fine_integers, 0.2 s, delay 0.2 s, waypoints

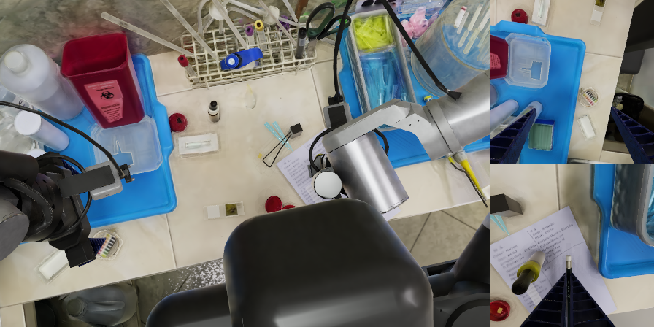R 232 -181 39, 19 -13 -97, -4 -99 12, 6. L 240 253 158, 4 -24 -97, -99 -17 0, 102. Camera 123 28 950, 17 -4 -98, -21 -98 0
23210,-18078,3877,30035,-443,2981,649,24028,25277,15757,22735,-19142,2744,10247

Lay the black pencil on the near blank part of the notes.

23026,-18399,2557,30038,-425,2861,0,24132,25206,15764,22781,-19088,2777,10338
